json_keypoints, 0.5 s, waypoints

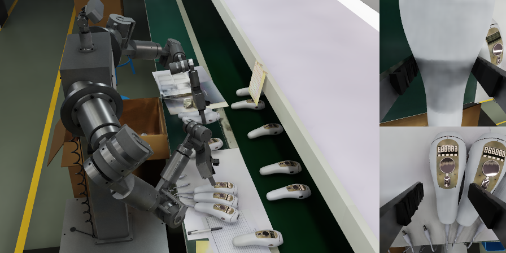R 408 -164 99, 34 1 -94, -15 -99 -7, 59. L 442 290 102, 17 -25 -95, -1 -97 25, 65. Camera 103 -1553 1337, 12 82 -56, 99 -14 0
{"right": {"points": [366.7, -165.7, 212.3, 413.6, -125.6, 102.1, 402.0, -203.2, 96.9]}, "left": {"points": [421.4, 319.9, 216.3, 441.7, 249.1, 112.5, 442.5, 331.0, 91.3]}}

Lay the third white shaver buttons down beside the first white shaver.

{"right": {"points": [361.9, -156.0, 209.0, 408.7, -124.1, 96.3, 397.2, -201.2, 96.6]}, "left": {"points": [412.8, 358.0, 164.5, 434.2, 336.0, 46.5, 434.3, 379.0, 46.3]}}
